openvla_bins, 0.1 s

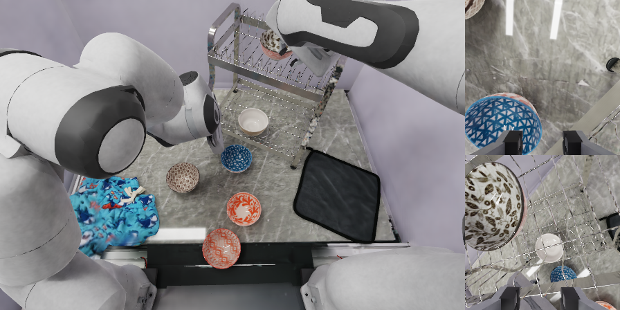R 147 -256 653, -24 30 92, 67 74 -7, 32. L -45 -69 897, 28 48 83, -14 -84 53, 32. Camera 856, 2 -51 -86

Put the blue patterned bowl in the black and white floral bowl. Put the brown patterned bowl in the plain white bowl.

121 145 134 127 130 127 106 109 135 127 120 127 122 108
